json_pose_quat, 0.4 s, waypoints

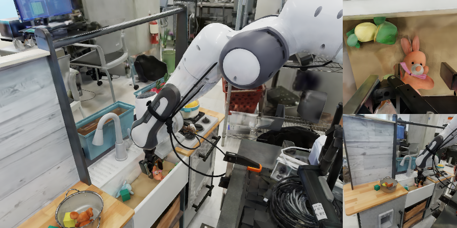R 642 -173 -56, -7 -2 -100, 19 98 -3, 60. Camera 279 464 635, 36 -79 -50, -91 -42 0
{"arm": {"position": [0.642, -0.173, -0.056], "rotation": [0.036, -0.096, -0.995, 0.013], "gripper": 0.060}}

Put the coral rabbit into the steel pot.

{"arm": {"position": [0.641, -0.172, -0.066], "rotation": [0.034, -0.096, -0.995, 0.013], "gripper": 0.019}}
